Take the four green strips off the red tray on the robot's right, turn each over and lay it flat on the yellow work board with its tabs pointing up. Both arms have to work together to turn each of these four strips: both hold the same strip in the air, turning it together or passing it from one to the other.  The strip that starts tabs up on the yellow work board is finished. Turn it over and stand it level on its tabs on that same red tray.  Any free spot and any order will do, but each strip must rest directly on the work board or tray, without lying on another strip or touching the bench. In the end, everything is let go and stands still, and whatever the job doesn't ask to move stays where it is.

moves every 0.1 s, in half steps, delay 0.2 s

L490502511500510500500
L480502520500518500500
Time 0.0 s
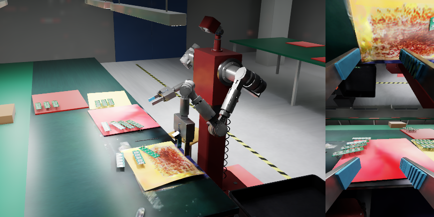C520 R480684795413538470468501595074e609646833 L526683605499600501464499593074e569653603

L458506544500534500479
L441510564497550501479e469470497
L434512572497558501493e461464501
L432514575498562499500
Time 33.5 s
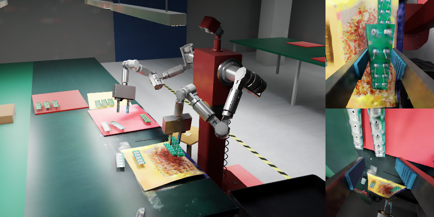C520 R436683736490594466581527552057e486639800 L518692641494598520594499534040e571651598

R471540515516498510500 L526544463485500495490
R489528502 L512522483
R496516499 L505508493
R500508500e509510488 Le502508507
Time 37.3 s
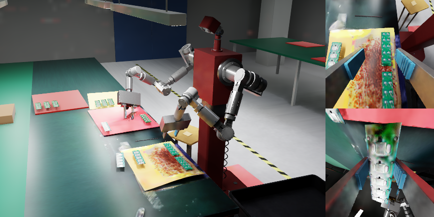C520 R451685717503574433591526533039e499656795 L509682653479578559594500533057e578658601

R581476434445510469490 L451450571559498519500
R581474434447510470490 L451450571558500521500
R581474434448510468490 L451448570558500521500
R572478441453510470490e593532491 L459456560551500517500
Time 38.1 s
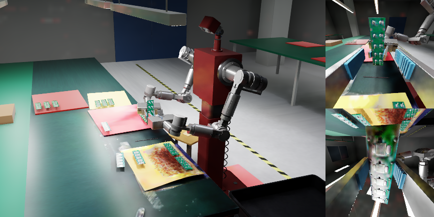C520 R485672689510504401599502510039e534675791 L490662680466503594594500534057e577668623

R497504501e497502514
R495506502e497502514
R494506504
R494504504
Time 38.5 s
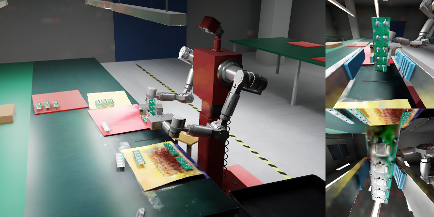C520 R487671687509500400600500509039e536675791 L489661681466500594594500534057e576668625

R495506502
R496502501
hold
hold
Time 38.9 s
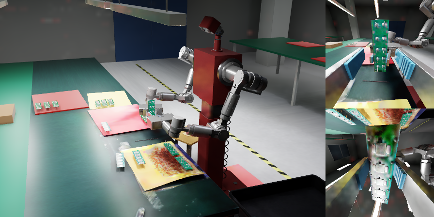C520 R486671688509500400600500509039e536675792 L489661681466500594594500534057e576668625

hold
L497498509
L494496521
L486494539
L480494555499500497500
L486496544
L491500531
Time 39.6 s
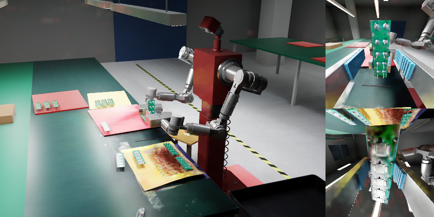C520 R486671688508500400600500508039e536675792 L487660687466500594594499534057e575668628

L495500515
Le499498491
L500500500500502500472e501498485
L499500502500502500472
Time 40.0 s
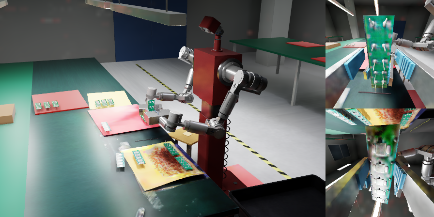C520 R486671688508500400600500508039e536675792 L485660693466501594594499534057e573668631

L499498502500500500490
L500500500500500500490
L500502500500500500490
hold
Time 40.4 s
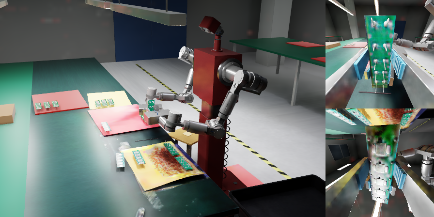C520 R486671688508500400600500508039e536675792 L485660693467501594594499533040e573668630

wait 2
R499500502500500500519
R501500503500500500519
R501500504500500500507 L501500498
R498500506e487504529 L502500494
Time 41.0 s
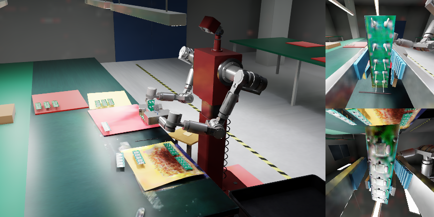C520 R486671688508500400600500508054e536675792 L485660693466501594594499534041e573668630

R490504528504500501500e480506548 L509504476494500498490
R482506551509502503500 L515508459491500497490e512498460
R452512563526504511491 L516526455474500490490
R425520573542504519491 L515542452456500486490
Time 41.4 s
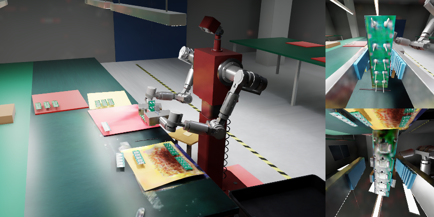C520 R484672692508502400600501508057e533675798 L486661689467504594594499534041e573667627

R408524571551504525500 L512548462447500483490
R399528568556504527500 L510554467441500481490
R394522564557504529500 L510554467438500482490
R398522565556504527500 L507554469439500480490
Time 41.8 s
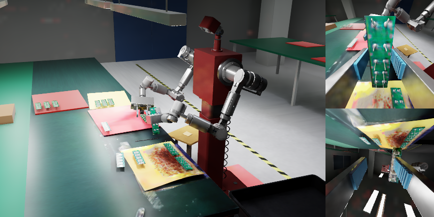C520 R469677707503535406599512507050e519671806 L489670681469538587594498534041e572663616

R398522565556506527500 L509554469441502481490
R396518564556506529500 L511550470441502481490
R397520567556504527500 L508550467441500481490
R398516565556504527500 L507550469441502481490
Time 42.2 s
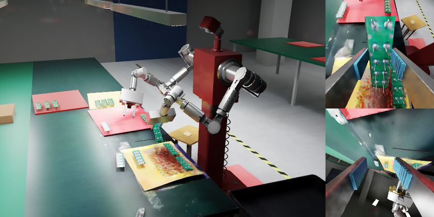C520 R447682720489570430595528513050e500658807 L492682674479577561594499534041e562653612

R400520566556506527500 L509550469441502481490
R398522565556506527500 L511548470441502481490
R416526548544504520500 L508556471454500486490
R435528534532502516500e499478449 L507560479468500488490e489506553
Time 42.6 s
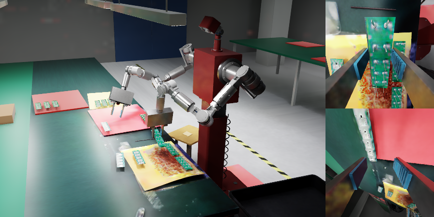C520 R424688736471589466589538524050e490645801 L494693668494597521594499533041e550643620

R460526515518500509500e505494462 L507542486483500494490e500516536
R483528500 L505522493
R492516497 L501510496
R498506499
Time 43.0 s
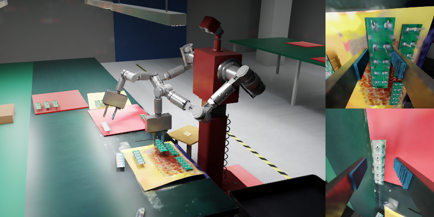C520 R412694742462591486586541531050e488639792 L495703664500600501594499533041e547642629

hold
Le500506511
Le500506511
hold
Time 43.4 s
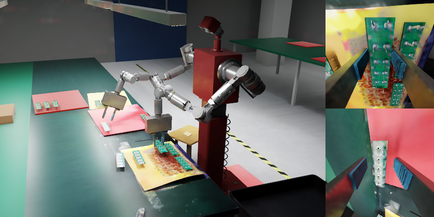C520 R411695742462591486586541531050e489639791 L495704663500600501594500534041e547642629

hold
hold
hold
R495510496 L500506500
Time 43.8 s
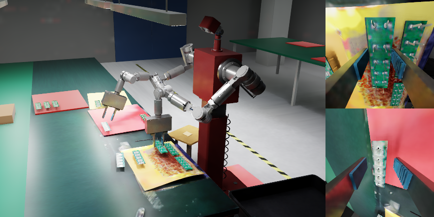C520 R411695742462591486586541531050e489639791 L495704663500600501594499534041e548643629

R489520494 L500510500
R484538490 L499518502498500499490
R477550487 L498524499
R484542492 L500522500
R490524492 L500516500
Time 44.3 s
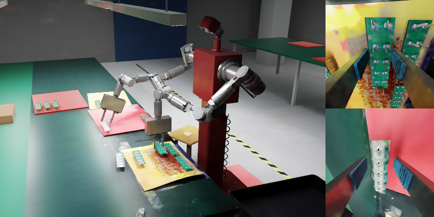C520 R408702741462591486586541531050e489638788 L495707663500600500594500534041e548644630

R495512496 L500512500
L500508500e503510514
Le503508514
hold
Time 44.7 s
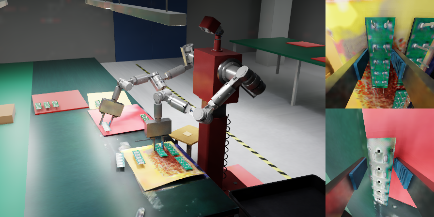C520 R406706739462591486586541531050e490636783 L495710663500600500594500534041e549645630

L500498500501500498518
L500498500501500498518
L500500500500500500506
hold
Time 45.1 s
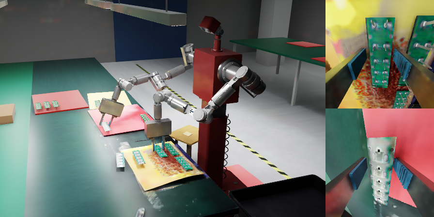C520 R406706739462591486586541531050e490635783 L495711663501600500594499534054e549646632

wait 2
R500502500
R502502501
R500504500
R497504501
R500504500499500502495
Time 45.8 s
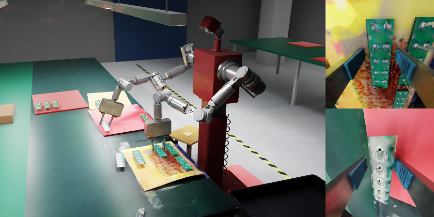C520 R406706739462591485586541531050e490636783 L495711663501600500594499534058e549646632

R500504500499500502495
R501502498500500500485
R501502498500502500486
R500502500500500500495
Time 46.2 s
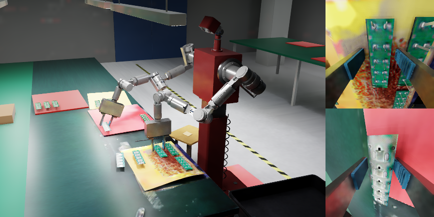C520 R406707739461591485585542531042e490636783 L495711663501600500594499534058e549646632

R500502500500500500495
R500500500500500500495
R500500500500500500505
R500490500 L500488500
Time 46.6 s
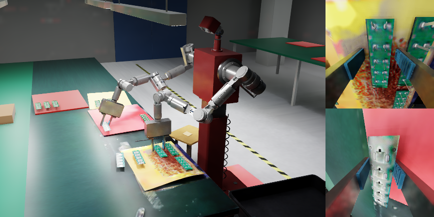C520 R406707739461591485585542531037e490636783 L495711663501600500594499534058e549646632

R500478500 L500478500
R503458499498500499500 L499456502502500501500
R508440496496500499500 L499438502504500501500
R536444477481500493500 L495436509520500509500
R564456459465500485500 L494442517536500513500
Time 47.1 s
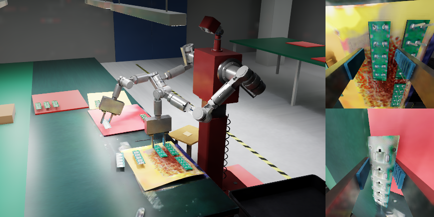C520 R407701738461591485586542531037e489637786 L495704663501600501594499533058e548645631

R591468444454500481500 L493446521547500517500
R606478436445500480500 L494452523555500520500
R610476431442500479500 L494454523558498521500
R609478433442500477500e572584518 L492452523561498520500
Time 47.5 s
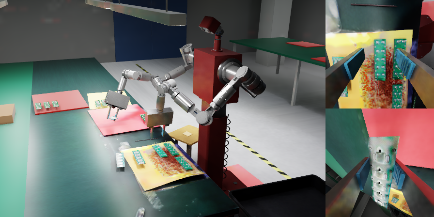C520 R422691727471586458590540519037e492646795 L494690668490595530595500533058e553648623

R611482434442500477500e587584506 L492452523559498519500e556542476
R614480433442500477500 L493450525559498519500
R614480431442500477500 L493452525558500521500
R614480431442500477500 L494450523561498520500
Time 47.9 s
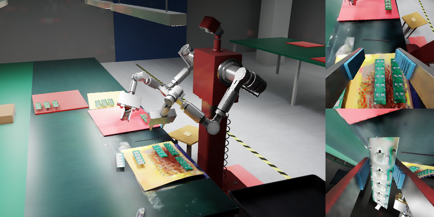C520 R446685713484564425596529504037e507663801 L492679673476570568594500533058e565658617

R614480431443500475500 L494448523559498519500
R612474432441500476500 L494448523559500519500
R598480442450500480500 L496456522551500517500
R584484450458500481500e574510495 L494458517546498514500
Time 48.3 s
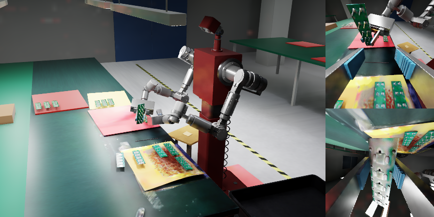C520 R471679697491526404599512495037e530675799 L490668678468529590594501533058e574666621

R551490470474500489500e535506510 L497476509527500508500
R521496489489500494500 L499492502510500502500
R505498498
hold
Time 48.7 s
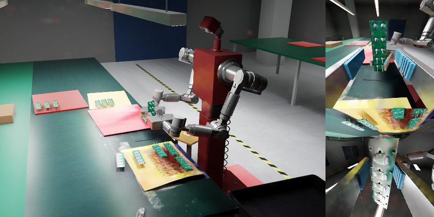C520 R486676688493501400600500493037e545678797 L489662681466501594594500534058e576669626

hold
hold
L496500511500498500500
L494498523501494498500
L485498541499492497500
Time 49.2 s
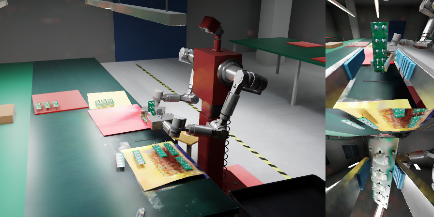C520 R486676688493501400600500493037e545678798 L489661681465500594594500535058e576669627

L480500556499494497500
L484502545
L489502530e498500499
L495498513e502500490
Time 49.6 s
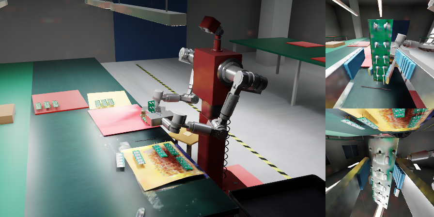C520 R486676688493501400600500493037e545678798 L486661690461501592592499539058e577670633

L499500502
L499502502500500500472
L499500502500500500472
L500500500500500500490
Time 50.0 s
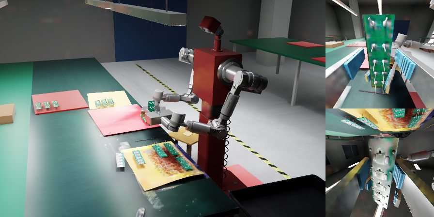C520 R486676688493501400600500493037e545678798 L485661693461501592592499539049e577670633

L500500500500500500490
L500500500500500500490
hold
R500500500500500500521
R499500502500500500521
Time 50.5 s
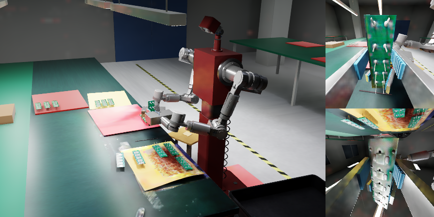C520 R486676688493501400600500493037e545678798 L485661693461501592592499539040e577670633

R501500504500500500507 L501500498
R500500506e486502527 L501500496
R501500528e487504546 L510504472494500498490e511500464
R503502550 L520508450491500495490e517500449
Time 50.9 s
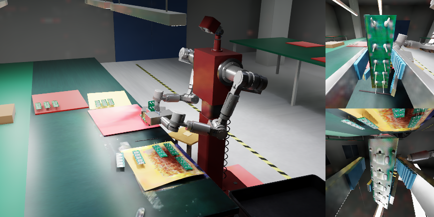C520 R486676688493500400600499493057e545678799 L485661693461501592592499539040e577670632

R505502562 L526526429472500488490
R505502568 L531538415457502484490
R503504561 L529548413447502483490
R503502550 L527552414442502479490
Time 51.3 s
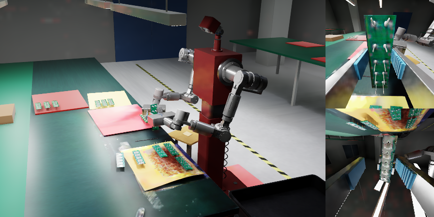C520 R486675699492500400600499492057e546679808 L490665681462517591592498538040e579668621

R502500530 L528550417442502479490
R501502515 L528550417442502479490
R502500507 L528550417440504478490
L527548414440504478490
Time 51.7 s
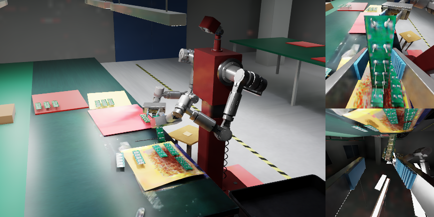C520 R487676708492500400600499492057e548679814 L496676663470559575593499537040e576660606

L529550415442502479490
L527548414442502479490
L527546414442502479490
L528546417442504479490
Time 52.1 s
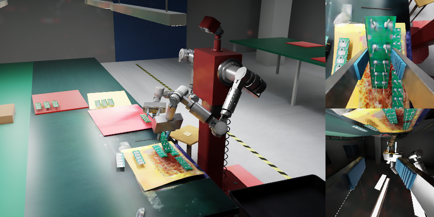C520 R487675708492500400600499492057e548679815 L502687645484589542593500535040e569649599

L526554422455502484490
L521560429468500488490
L516556457483500494490
L507548479
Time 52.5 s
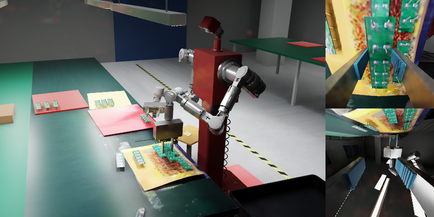C520 R487675708492500400600499492057e548679815 L508699628498600506594500534040e564645599

L503536491
L501524498
L502514501
L500508500
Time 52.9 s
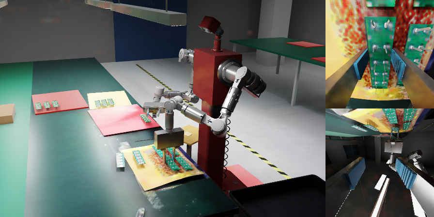C520 R487675708492500400600499492057e548679815 L510708623500600501594500535040e566647599

L500504500
hold
L500498500500500500518
L500498500500500500518
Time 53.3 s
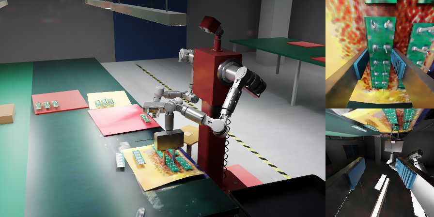C520 R487675708492500400600499492057e548679815 L510710623500600501594500535041e567648599

L501496498500500500506
L501492498
L500466500
L500442500
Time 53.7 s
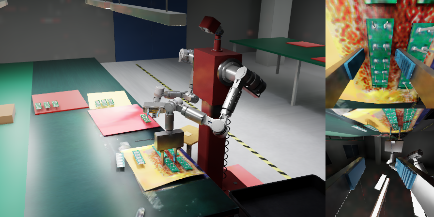C520 R487675708492500400600499492057e548679815 L510709623500600500594500534057e567647599

L498424499
L498414499
L498434499
L497458501
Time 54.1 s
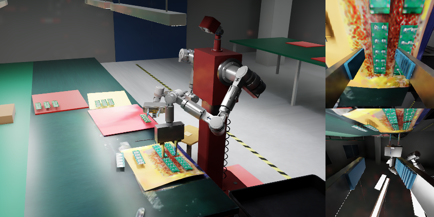C520 R487675708492500400600499492057e548679815 L510696622500600500594500534057e564643598

L500480500
L500494500
hold
hold
